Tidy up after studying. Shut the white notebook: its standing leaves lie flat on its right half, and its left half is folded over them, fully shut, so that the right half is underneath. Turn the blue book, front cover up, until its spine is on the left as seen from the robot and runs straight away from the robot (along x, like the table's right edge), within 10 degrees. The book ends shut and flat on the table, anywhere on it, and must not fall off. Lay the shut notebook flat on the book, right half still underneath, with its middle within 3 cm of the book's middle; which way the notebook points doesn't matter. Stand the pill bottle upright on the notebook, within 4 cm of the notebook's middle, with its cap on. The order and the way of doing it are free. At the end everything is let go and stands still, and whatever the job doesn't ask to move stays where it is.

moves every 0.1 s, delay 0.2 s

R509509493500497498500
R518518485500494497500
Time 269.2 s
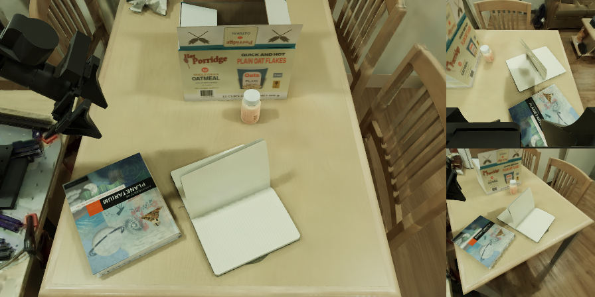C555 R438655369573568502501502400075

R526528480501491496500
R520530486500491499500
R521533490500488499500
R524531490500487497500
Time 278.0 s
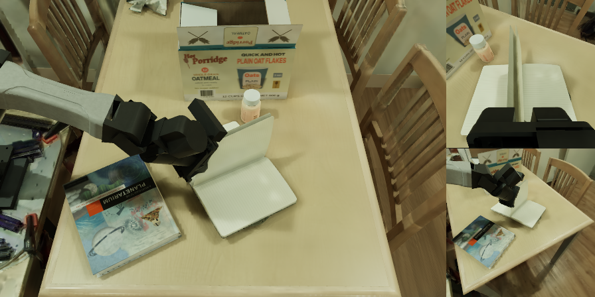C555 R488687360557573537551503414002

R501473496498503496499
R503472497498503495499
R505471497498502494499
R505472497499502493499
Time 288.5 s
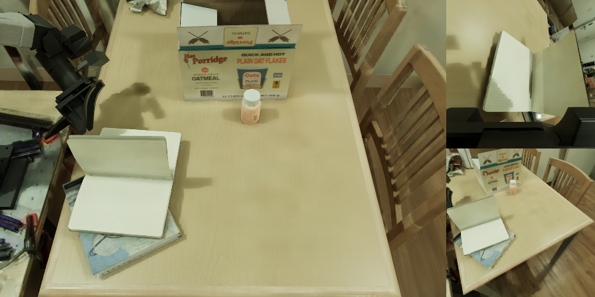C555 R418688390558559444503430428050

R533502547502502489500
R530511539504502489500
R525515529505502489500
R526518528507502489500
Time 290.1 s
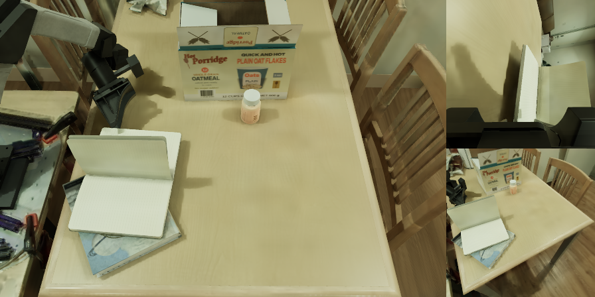C555 R430699399553541426507410456050

R519511526518501486500
R519511526518501486500
R517511524517501487500
R515511521515501488500
R512510517513501490500
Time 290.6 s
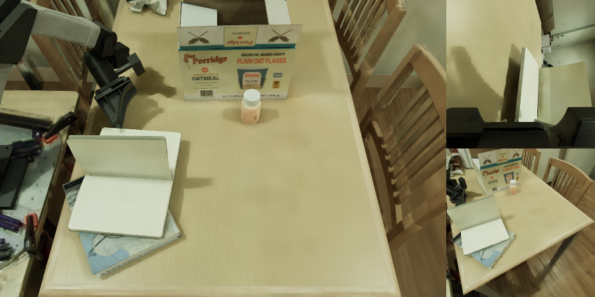C555 R431699400554541427504412453050

R509508514510500493500
R507507511508500495500
R505505509506500496500
R503503506504500498500
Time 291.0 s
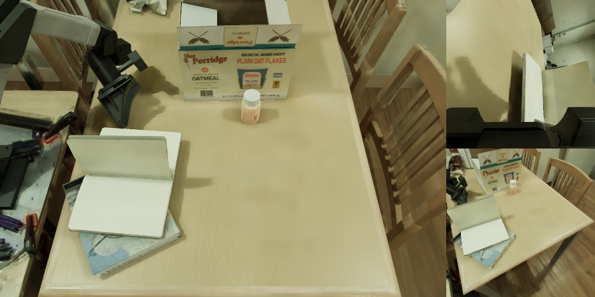C555 R433701403556543429499415448050

R501501504
hold
hold
hold
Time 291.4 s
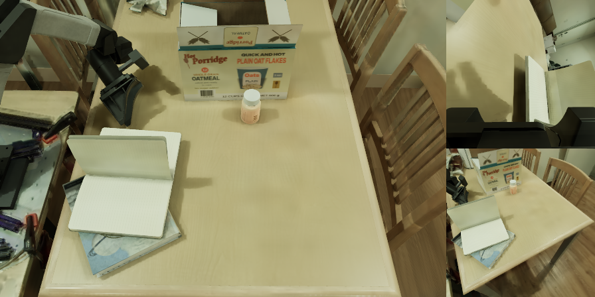C555 R435702405558544431496418444050

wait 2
R499499487
R498498474
R496498463
R498496458
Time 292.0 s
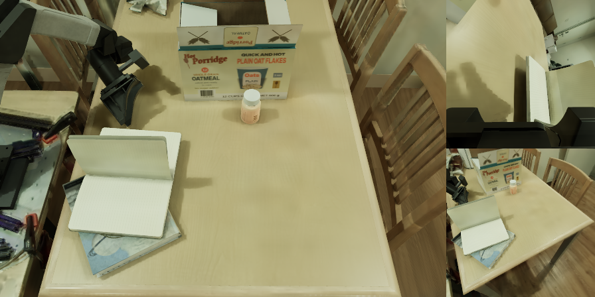C555 R435703404558545432496418443050

R502486469
R503476480
R504461487499497498500
R501450486498498499500
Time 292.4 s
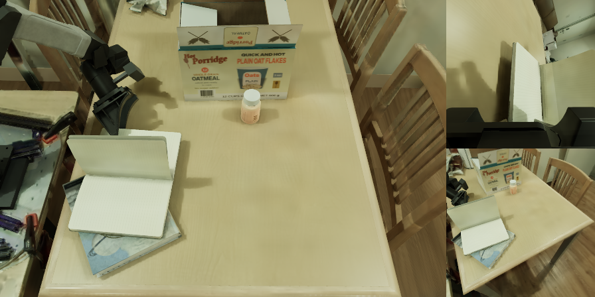C555 R433700392556546431496418443050

R498450478501499500500
R497453474504499501500
R496463472511499502500
R494475473515499503500
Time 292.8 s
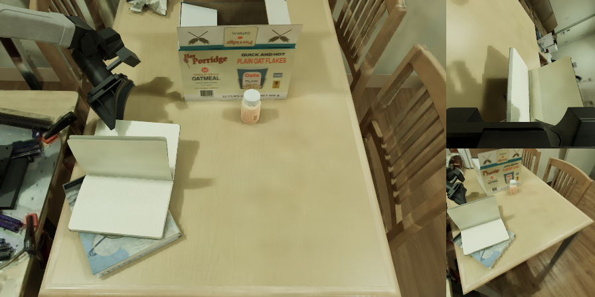C555 R434689391559547434494421438050

R494487475519498503500
R495493478520497504500
R495496479522496503500
R496497481522496503500
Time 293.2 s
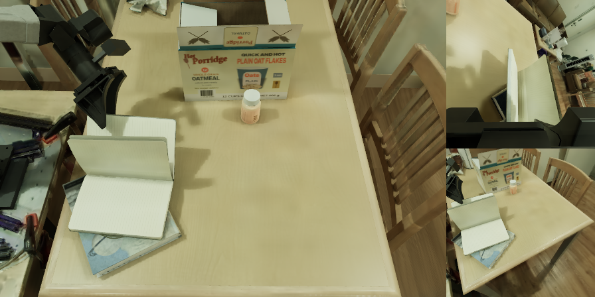C555 R433675382560558444489437423050

R497499481523495502500
R497501482523495502500
R497503483524494502500
R496504484525494502500
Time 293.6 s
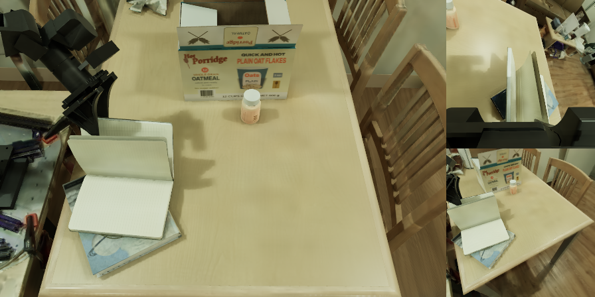C555 R432671374561569460487458410050

R497506484525493501500
R497508485526493500500
R497509486526492500500
R497509488526492500500
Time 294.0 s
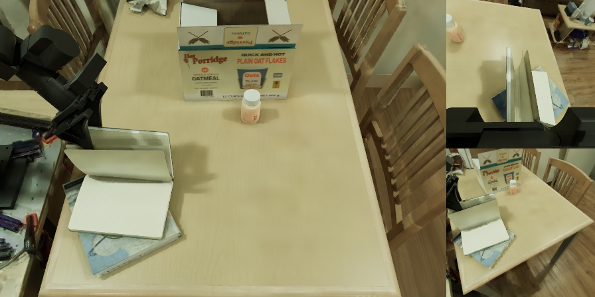C555 R432669366562575476485481403050

R497511489527492499500
R497512490527492498500
R497515491528491498500
R498517491528491499500
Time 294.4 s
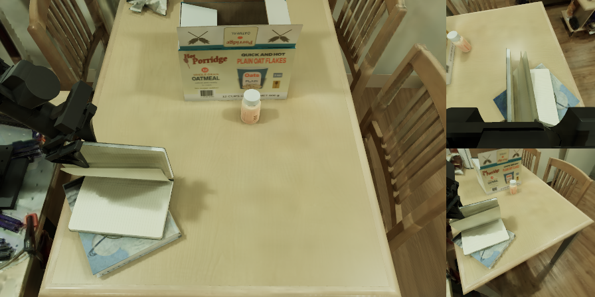C555 R431669356564577498484510402050

R498520492528491499500
R498519492528492498500
R497517493528493497500
R497515494529493496500
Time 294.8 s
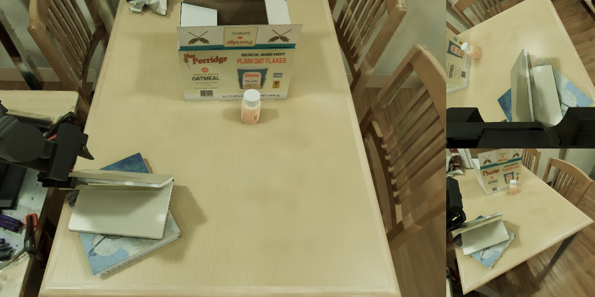C555 R430672348566573518485537408050

R497515495529493496500
R498514495530494495500
R498517493525495495500
R498521492521496495500
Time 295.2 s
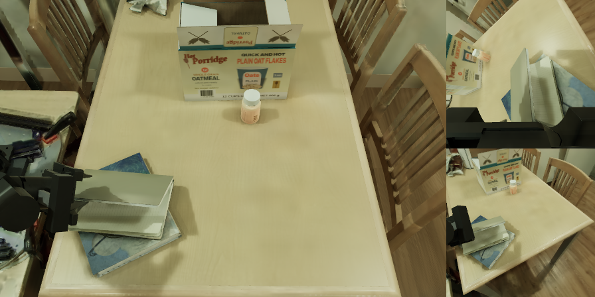C555 R430678342567563538487561422050

R497525488514496496500
R497527484508496497500
R497520476504497497500
R497513470501498497500
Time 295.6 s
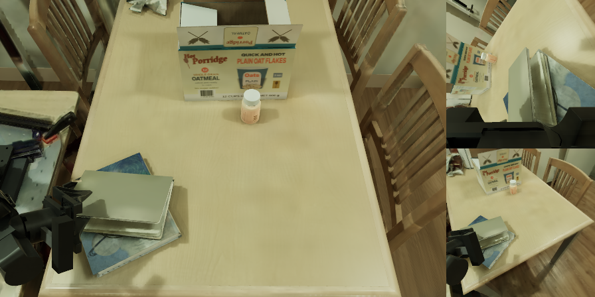C555 R429685338568553550490575434050

R495507468496498495500
R493506471492498494500
R489508476487498492500
R489511477483499491500
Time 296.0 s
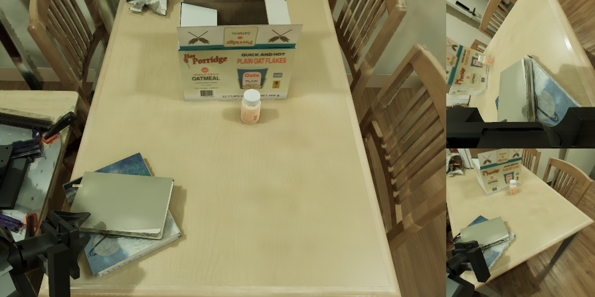C555 R429690327570551550493575434050

R489512475480500489500
R489511474477500488500
R490508471474500487500
R491507469472500487500
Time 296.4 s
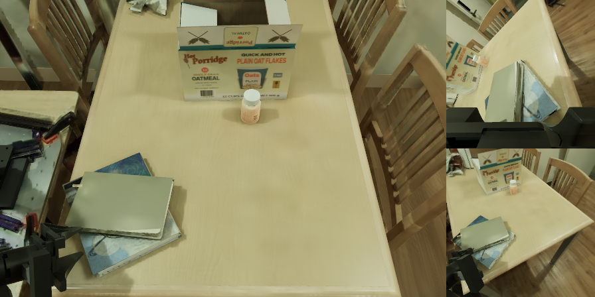C555 R426692319575551542499565424050

R491508468472500487500
R491509468473500487500
R492510470473500487500
R494510473473500487500
